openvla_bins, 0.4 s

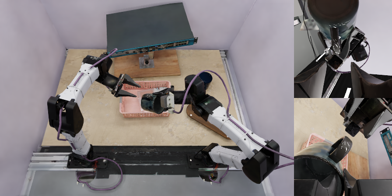R 34 -12 805, -95 0 31, -9 -96 -26, 8. L -51 -30 783, 88 43 19, 38 -89 23, 43. Camera 970, 1 -48 -88

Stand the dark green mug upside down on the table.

128 128 128 128 128 128 0 128 128 128 128 128 128 124
